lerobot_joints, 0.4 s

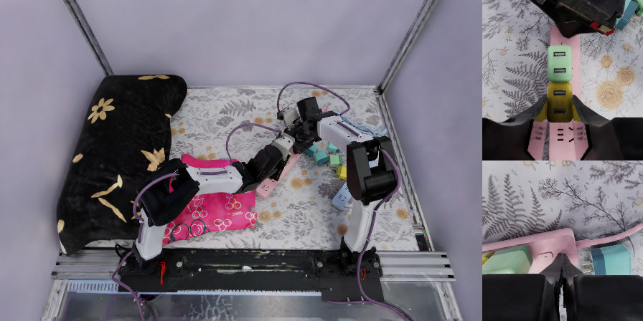R joints 15 112 79 -35 -12 -22, 401 -172 45, 32 30 -90, 65 -76 -3, 0. L joints -55 114 68 12 -14 -11, 328 -106 68, 67 -53 -52, -62 -79 0, 27. Camera -181 3 952, 51 2 -86, 1 -100 -2
{"right_j1.pos": 15.0, "right_j2.pos": 111.9, "right_j3.pos": 79.3, "right_j4.pos": -34.5, "right_j5.pos": -11.8, "right_j6.pos": -22.0, "right_grip.pos": 0, "left_j1.pos": -55.3, "left_j2.pos": 113.6, "left_j3.pos": 68.4, "left_j4.pos": 12.2, "left_j5.pos": -14.1, "left_j6.pos": -10.8, "left_grip.pos": 31}

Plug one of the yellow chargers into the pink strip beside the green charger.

{"right_j1.pos": 14.8, "right_j2.pos": 112.7, "right_j3.pos": 79.8, "right_j4.pos": -35.4, "right_j5.pos": -11.5, "right_j6.pos": -22.3, "right_grip.pos": 0, "left_j1.pos": -55.5, "left_j2.pos": 113.2, "left_j3.pos": 68.4, "left_j4.pos": 11.5, "left_j5.pos": -14.2, "left_j6.pos": -10.9, "left_grip.pos": 71}
